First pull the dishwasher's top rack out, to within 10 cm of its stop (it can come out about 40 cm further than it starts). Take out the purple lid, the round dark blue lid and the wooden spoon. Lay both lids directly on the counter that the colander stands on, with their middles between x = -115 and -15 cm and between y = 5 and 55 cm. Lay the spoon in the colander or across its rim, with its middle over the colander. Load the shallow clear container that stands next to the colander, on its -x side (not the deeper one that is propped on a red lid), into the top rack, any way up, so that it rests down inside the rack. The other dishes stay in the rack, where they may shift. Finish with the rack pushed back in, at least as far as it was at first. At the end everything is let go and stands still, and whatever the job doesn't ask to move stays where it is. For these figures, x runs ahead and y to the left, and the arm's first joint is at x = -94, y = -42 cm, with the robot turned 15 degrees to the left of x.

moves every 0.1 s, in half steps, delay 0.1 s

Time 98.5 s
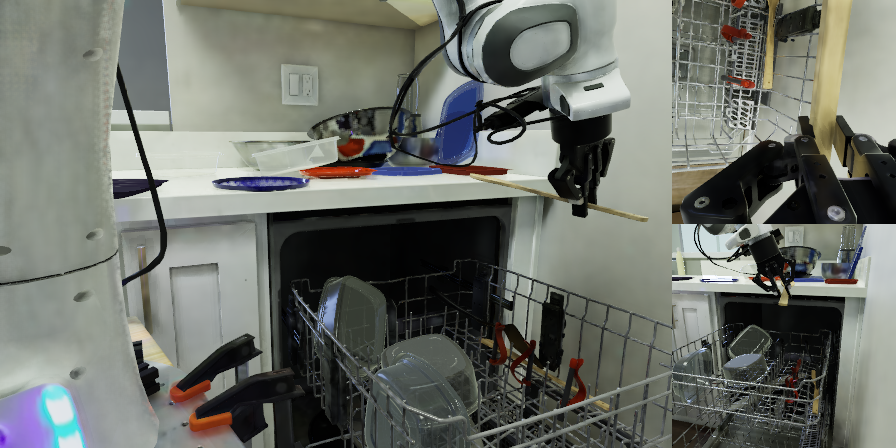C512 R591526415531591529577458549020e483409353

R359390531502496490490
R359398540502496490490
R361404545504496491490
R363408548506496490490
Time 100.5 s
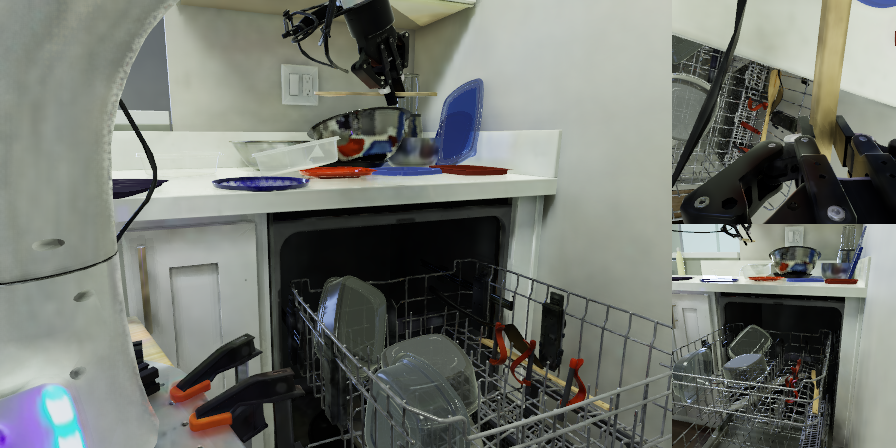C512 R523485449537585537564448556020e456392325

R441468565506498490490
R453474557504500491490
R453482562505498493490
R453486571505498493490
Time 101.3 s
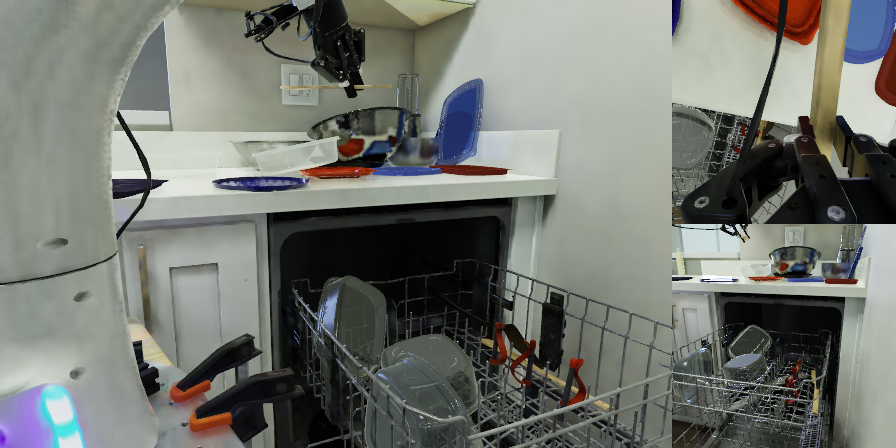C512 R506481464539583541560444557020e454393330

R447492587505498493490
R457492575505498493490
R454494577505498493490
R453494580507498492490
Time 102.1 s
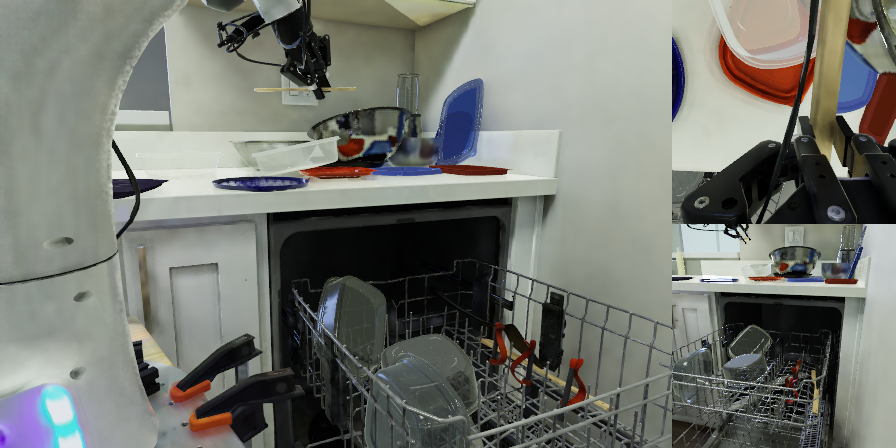C512 R490481482540580545555440558020e453395341

R444492589507498492490
R454494577506498495490
R451494581506498495490
R448494584508498494490
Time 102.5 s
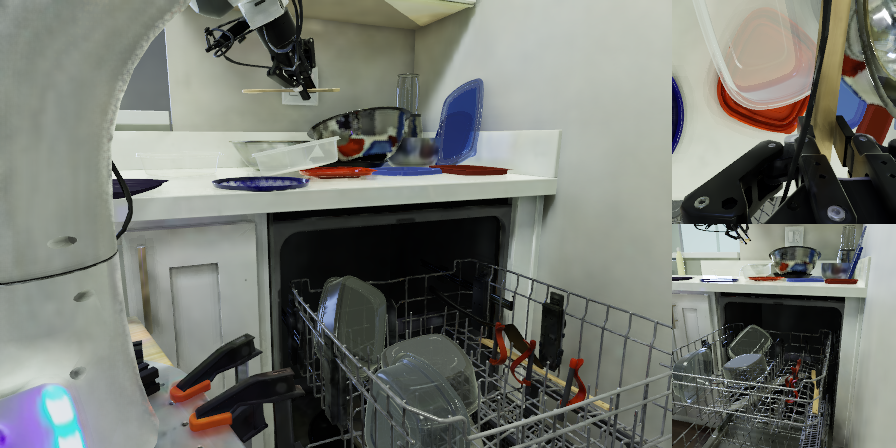C512 R482480490540579547553439559020e452397348

R442494590509498491490
R452494578508498494490
R451498581508498494490
R452498587508498494490
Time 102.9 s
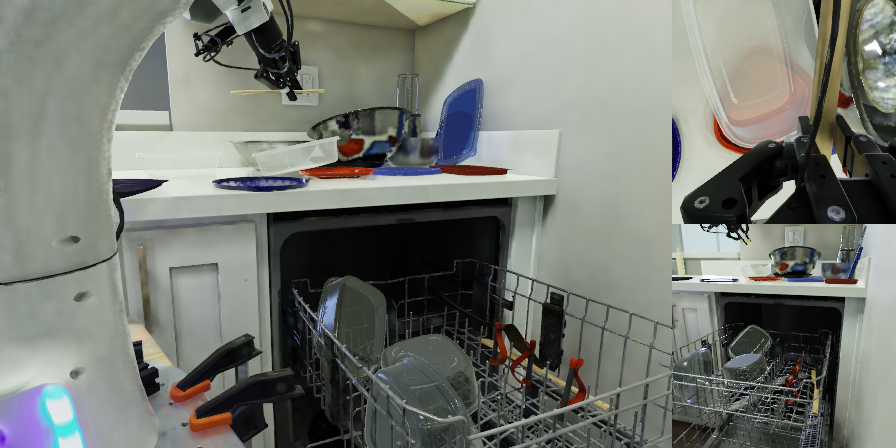C512 R474480499540578549551437559020e451400354

R446496594508500494490
R454498581506500495490e473538563
R454500588506500495490e470544569
R453504593507500496490
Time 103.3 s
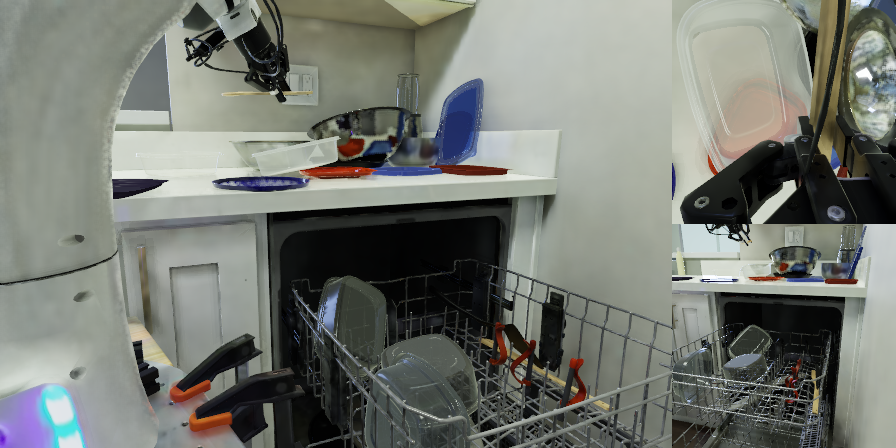C512 R468480508541576550548435559020e449405361

R447506600505500497490
R458506586506502499490
R462510589
R465510587
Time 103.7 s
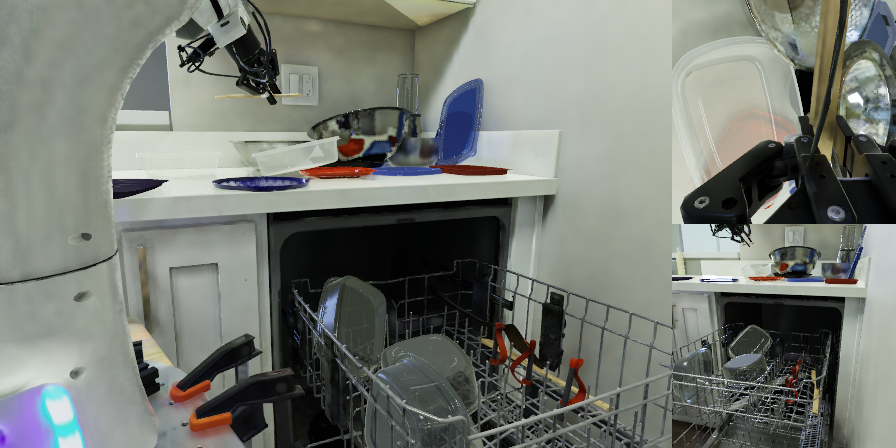C512 R461481518542575551548434558020e445411369

R465510587e467570568
R467510581e465568564
R471506571
R475504562
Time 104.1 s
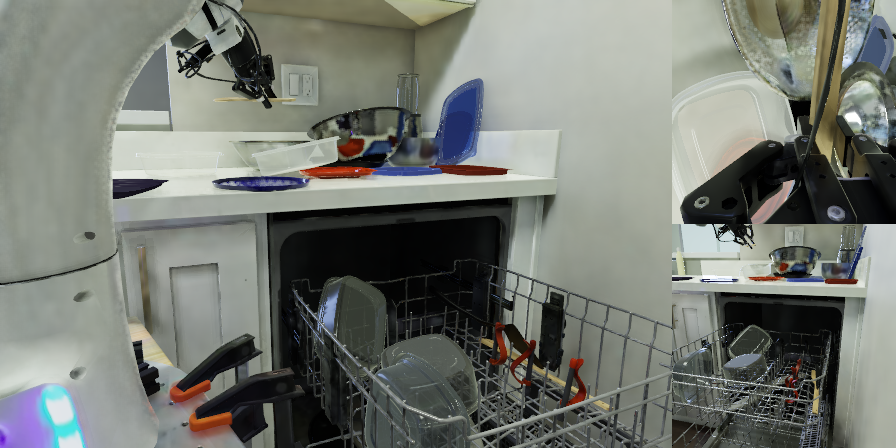C512 R457482527541575551549434557020e442417376

R479502553
R485502546
R487502540
R488504538
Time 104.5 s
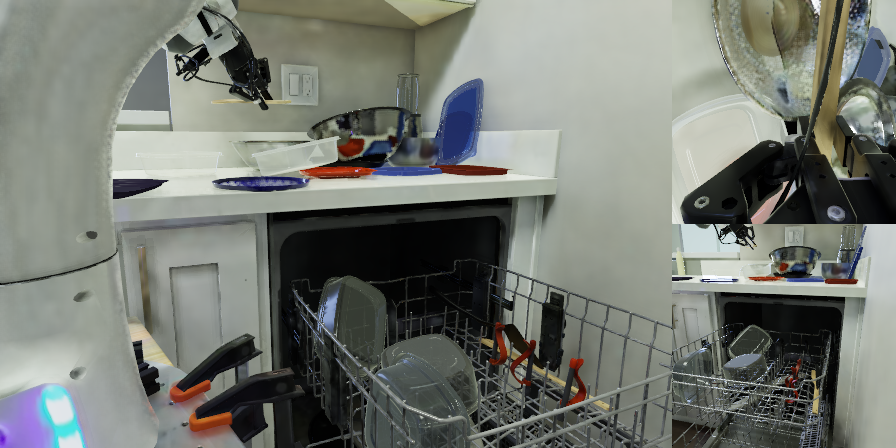C512 R454483532542575551549434557020e440422381

R487504536e479540526
R486504534e477540525
R488502529
R488502524
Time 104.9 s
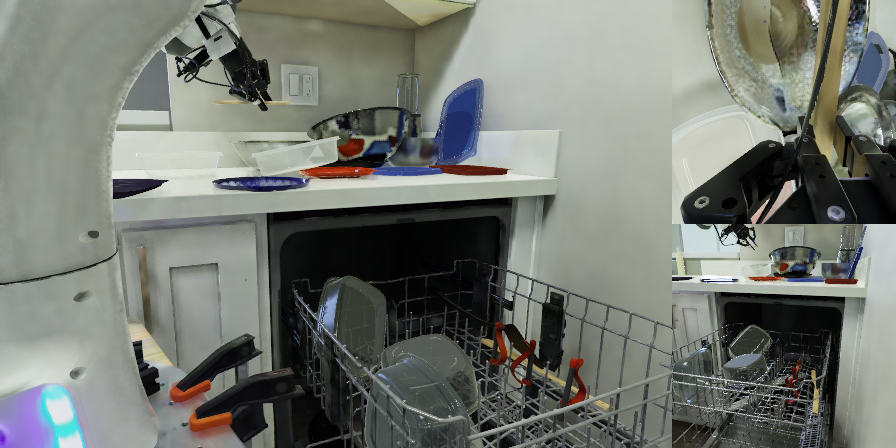C512 R453483535542575551549434557020e438426383

R494502519
R496502515
R498500514
R497502513
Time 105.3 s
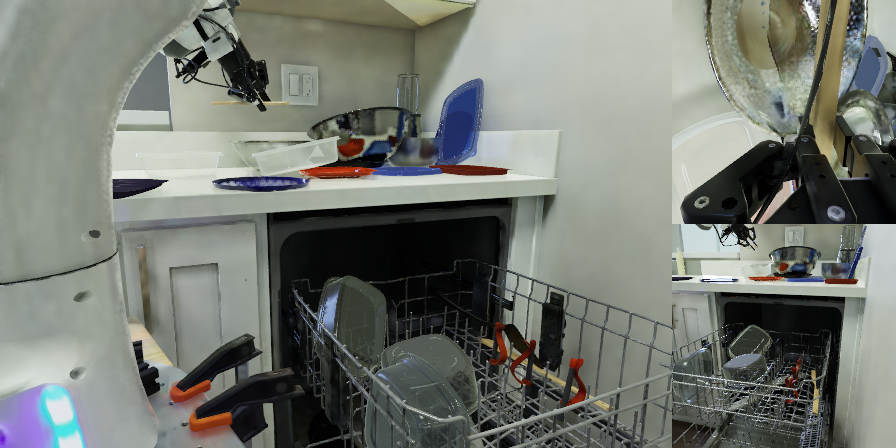C512 R453483536542575552549434557020e437427384

R496502511
R496502506
R499502503
hold
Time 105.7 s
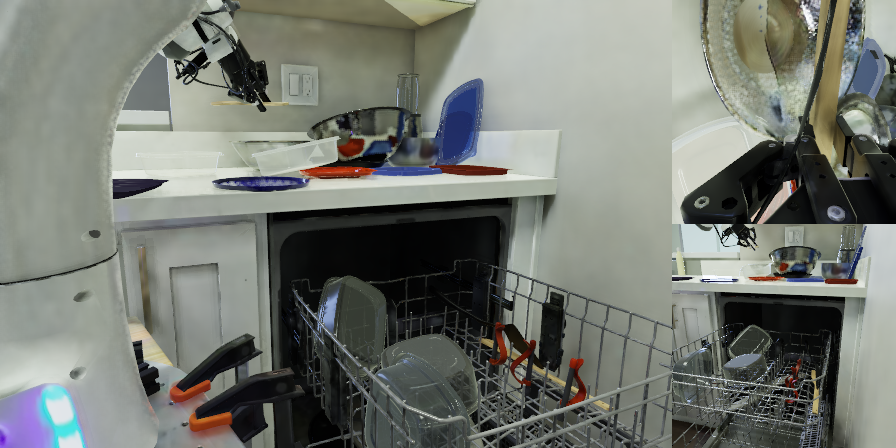C512 R452483537542574552548433557020e437429385

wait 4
R509522509
R519544520
R530568532
R536582545
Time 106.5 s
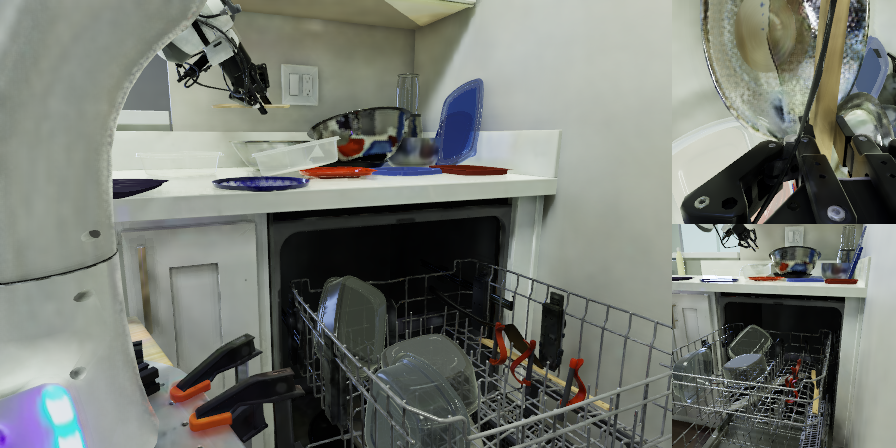C512 R454487538543575551549434557020e437431386

R528562542
R522554540
R516546537504496500490
R512544532504496500490e500550522
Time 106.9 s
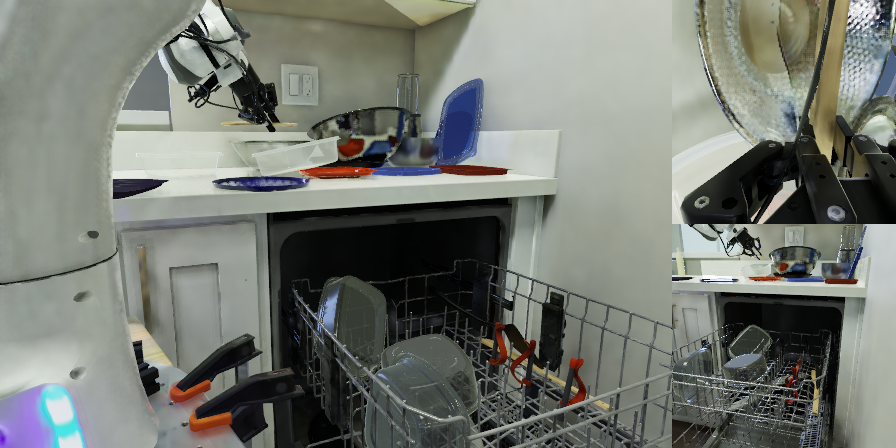C512 R458498541543575550549434557020e438438390

R511548530505496502490e499550521
R508534525504496500490
R504520521
R499506516504496500518
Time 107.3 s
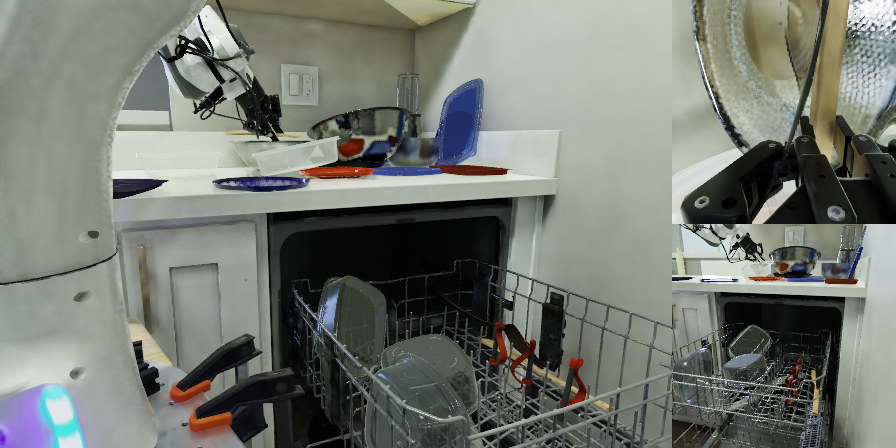C512 R460504543543575550549434557020e438443392

R497496513504496500518
R500496509503496501518
R502498508503498501510
R503502505
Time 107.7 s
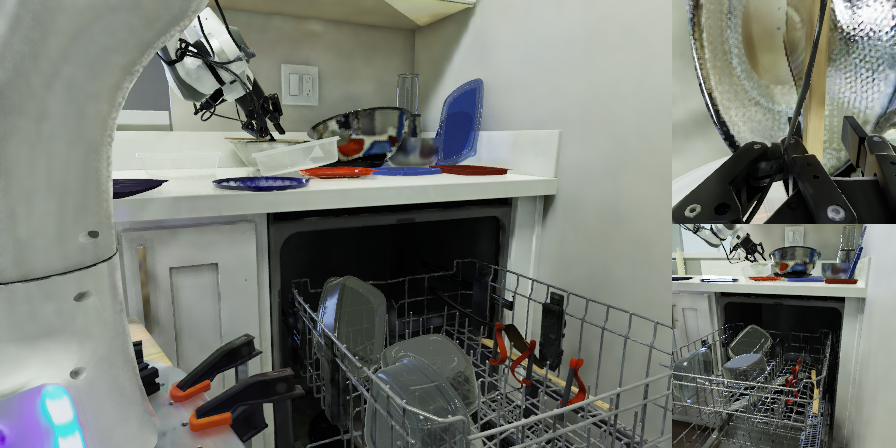C512 R459503545542575552548433557038e438444393

R502504504
R502504504
R501504502
hold
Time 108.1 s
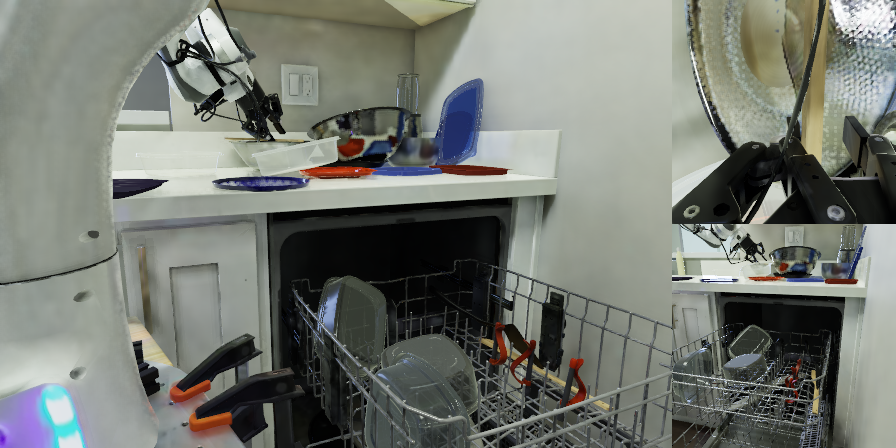C512 R459504545542574552548433557038e438445393

hold
hold
hold
R495490494
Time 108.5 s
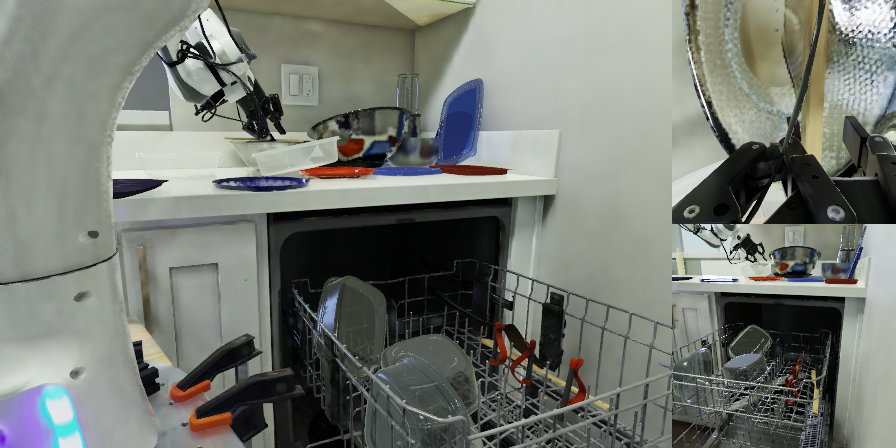C512 R459504545542574552548433557038e438445393

R489482487
R477456471
R465432453
R459396440
R460372428
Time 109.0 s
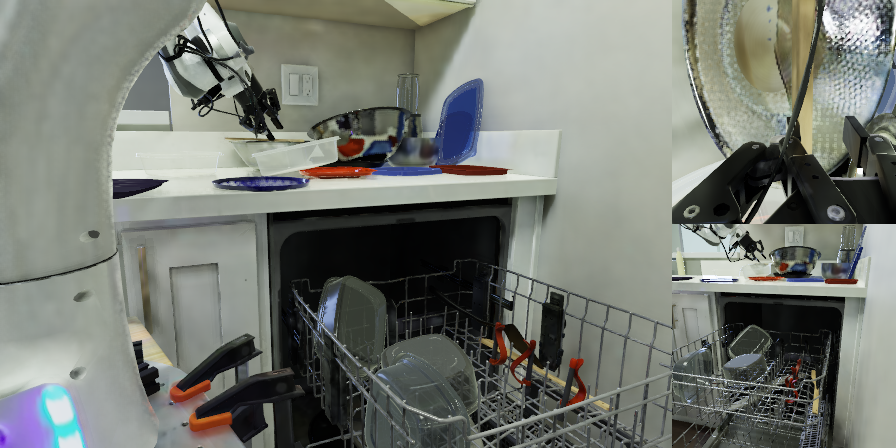C512 R455497545541573555547432556038e437441391

R477402431493504499500e470404441
R494442438492504497500e477426454
R502484450490504498500
R506510459490504498500
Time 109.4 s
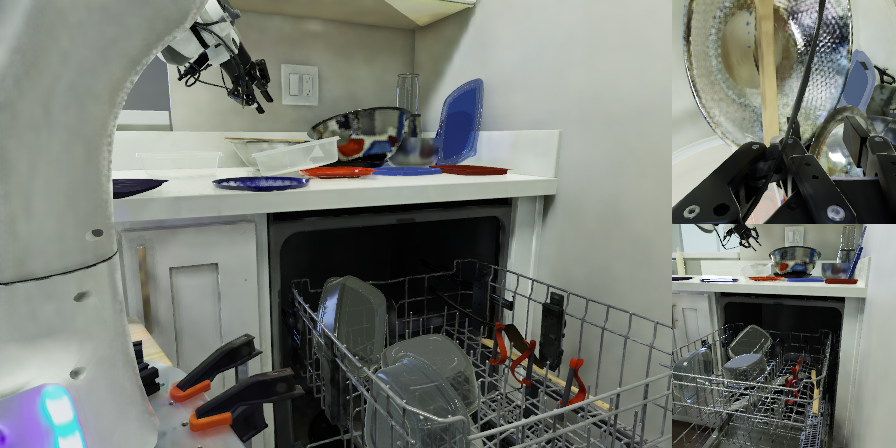C512 R452482541541572556547431555038e434433386

R507514465491502500500
R504510469493502499500
R501504470494502501500
R499502476
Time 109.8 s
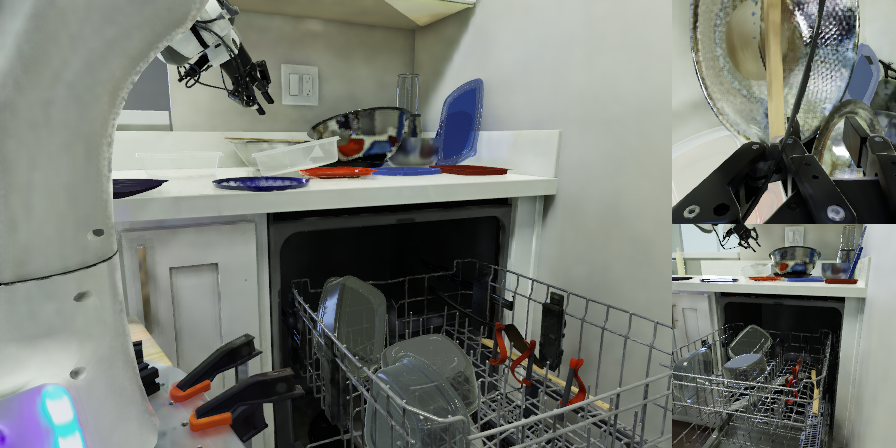C512 R453484539542573554547432556038e434431385

R500502482
R502504490
R501504497
R501504502
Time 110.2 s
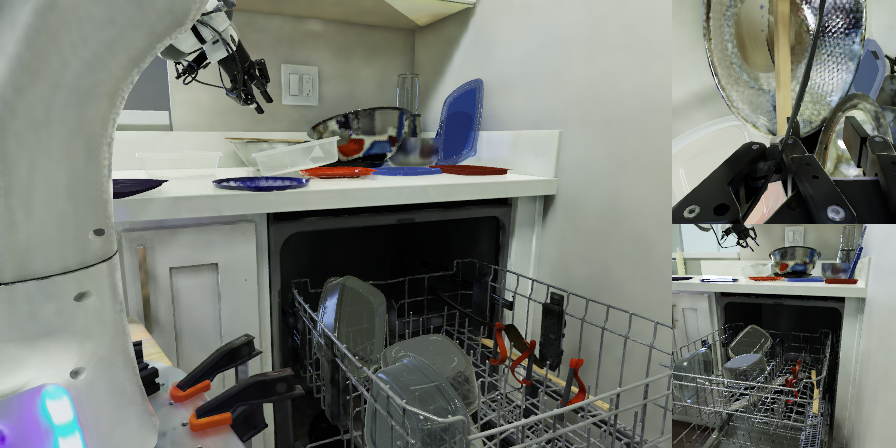C512 R453484536542575552548433557038e433428384

R500502504
R498500505
R499500507
R499500507
R499500507
R499500507
R499500507
R499500507
R488500495498494492528
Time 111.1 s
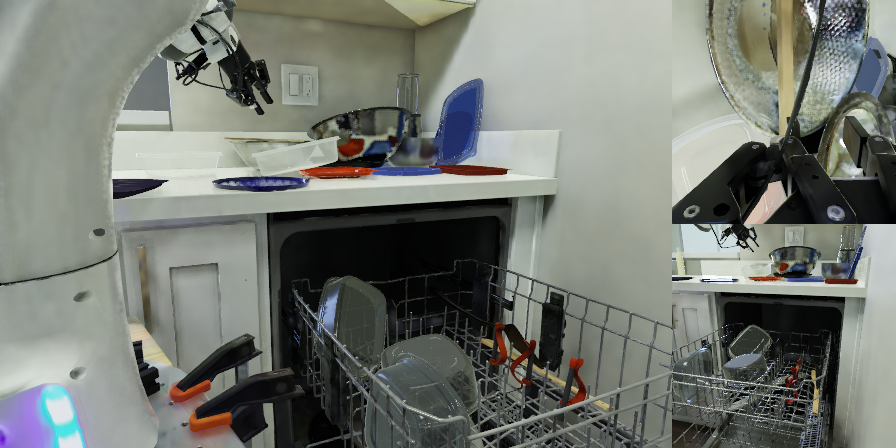C512 R453484536542575552548433557038e433428383

R476502483493490486528
R457504463487482475525
R446506446486478467516
R441506431481474462508
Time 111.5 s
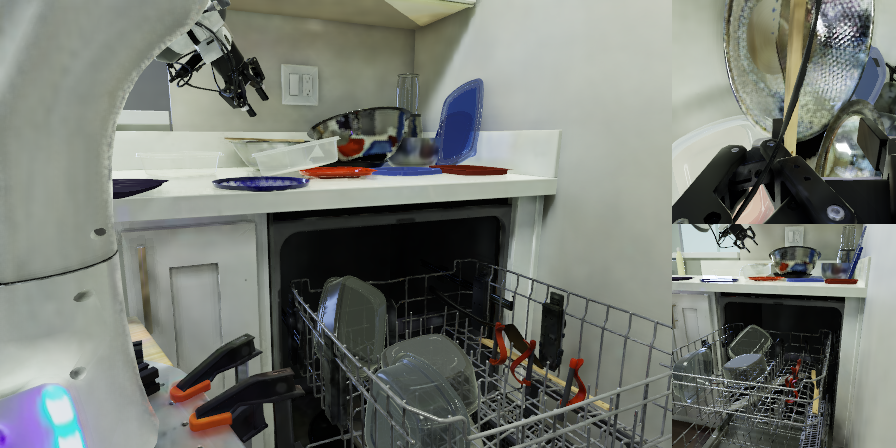C512 R446485535544573552538432563066e430427382

R442502420480472461500
R445498413478472462500
R451498411478472462500
R451500411479472463500
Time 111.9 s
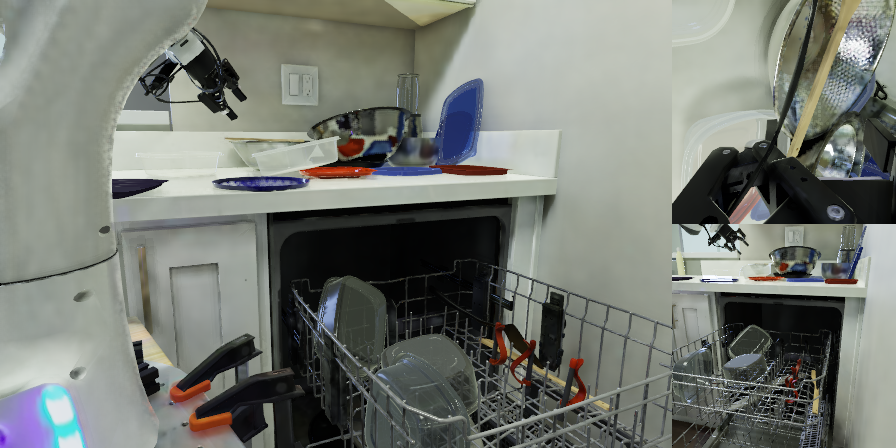C512 R435486526551568552515433573066e424423376

R452502412479472463500
R451506415478470462500
R452508417478470462500
R452510421478470462500
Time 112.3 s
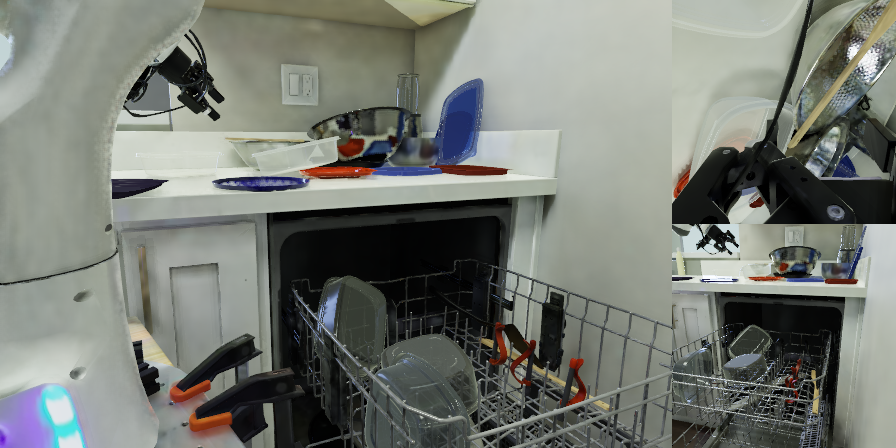C512 R425487517556564553492441580066e419418370

R453510423478470462500
R453512428479470463500
R453512429479470463500
R455514433481470462500
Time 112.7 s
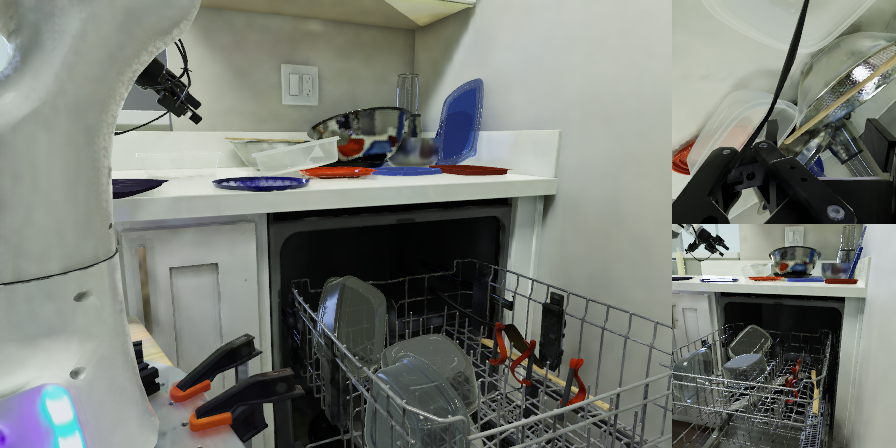C512 R416491508559559555470453583066e416416365

R453516434480468461500
R453518437480468461500
R453520438480468461500
R453520441479468463500
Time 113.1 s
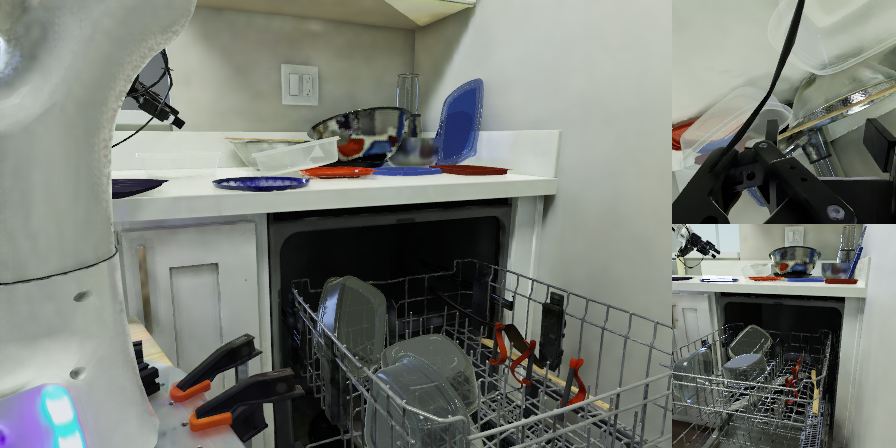C512 R407495500562553558450469581066e412415361

R456518444480470465500
R469510455487476473500
R476506461488480477500
R481502467490482480500
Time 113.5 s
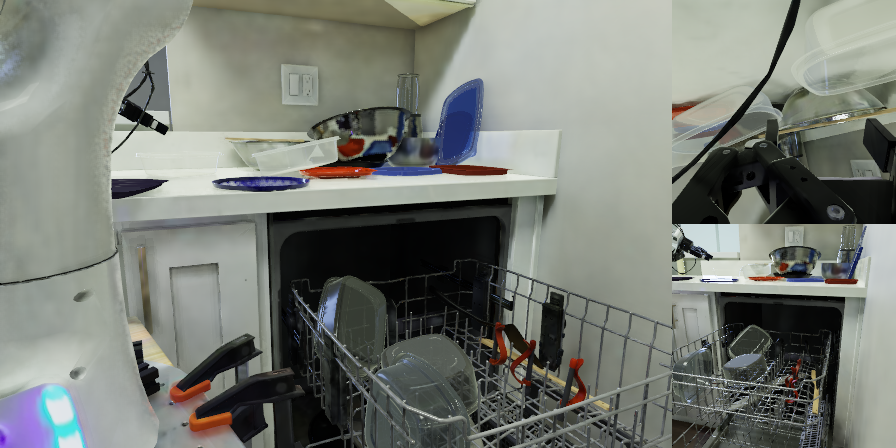C512 R400499494563549561438484577066e409415359

R483502471490482480500
R484500472492484484500
R487498475493486486500
R489496479496488487500
